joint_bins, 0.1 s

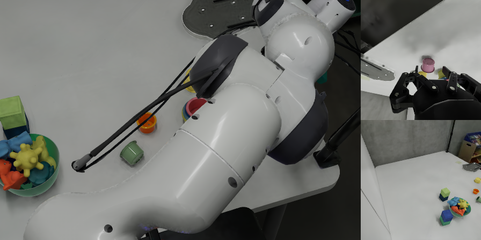R joints -62 72 21 -62 5 121 -117, 537 -472 67, 22 40 -89, -88 47 0, 80. Camera -251 -8 1152, 55 -19 -81, -32 -95 0

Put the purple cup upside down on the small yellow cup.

130 131 128 129 128 130 128 234
